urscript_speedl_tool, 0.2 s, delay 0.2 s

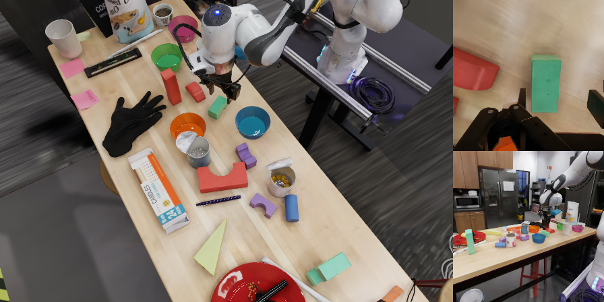R -22 896 659, 0 100 1, 85 0 -53, 67. Camera 976, 0 89 45, 100 0 0

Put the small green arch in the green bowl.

speedl(in_tool([0.003, 0.001, -0.002, 0.00, 0.00, 0.00]), a=5)
rq_move(59)
